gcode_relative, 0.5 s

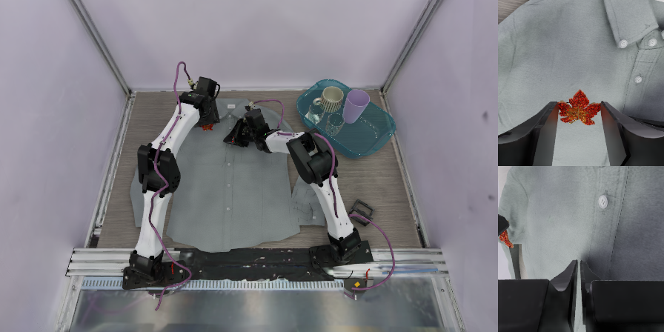R 490 37 20, 56 64 -52, 2 -64 -77, 2. L 536 109 85, 55 6 -83, 12 -99 1, 45. Camera -158 -7 980, 47 -3 -88, -10 -99 -2

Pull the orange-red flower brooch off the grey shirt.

T1 G91 G1 X-0.4 Y0.4 Z0.0 A0.0 B0.0 C0.0 S4.0
T2 G91 G1 X0.2 Y0.3 Z0.7 A0.0 B0.0 C0.0 S19.5
